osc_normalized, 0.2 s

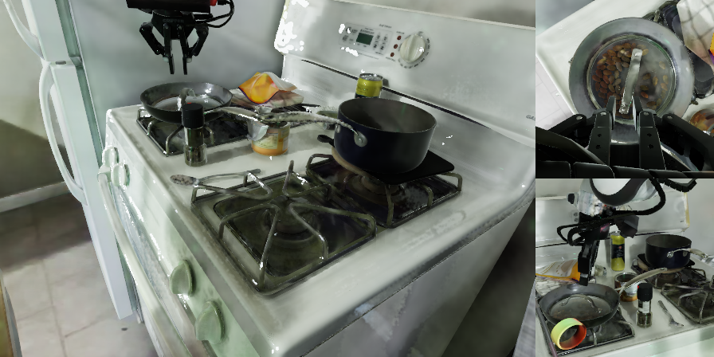R 532 333 150, 11 18 -98, 85 -52 0, 24. Camera 227 -363 342, 54 66 -53, 79 -61 5

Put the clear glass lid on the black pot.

[0.003, 0.000, 0.005, 0.000, 0.000, 0.000, 0.45]
